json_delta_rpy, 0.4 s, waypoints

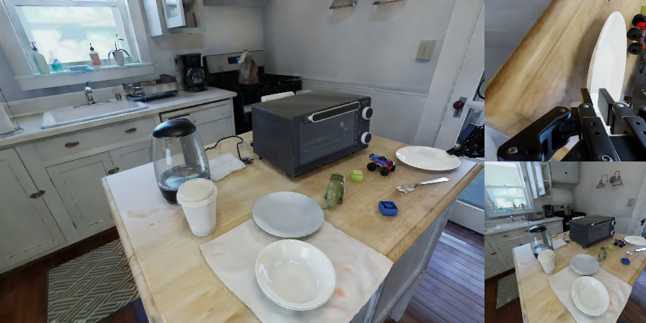R 410 -486 29, 54 62 -57, 38 42 82, 15. Camera 289 477 404, 71 -53 -46, -63 -78 -6

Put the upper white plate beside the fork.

{"arm": {"position": {"x": 0.0, "y": 0.1, "z": -3.7}, "rotation": {"roll": -0.7, "pitch": -0.1, "yaw": 0.0}, "grip": 0.23}}
